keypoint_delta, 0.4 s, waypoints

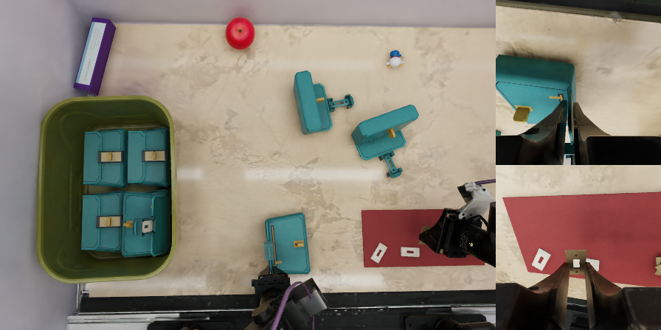R 453 794 -70, -22 93 31, 97 25 -5, 20. L 85 805 -153, 8 99 8, -99 9 -9, 3. Camera 870, 4 99 12, 100 -4 0

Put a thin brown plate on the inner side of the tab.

R455496483446454521403449542 L500500500504500500496500500
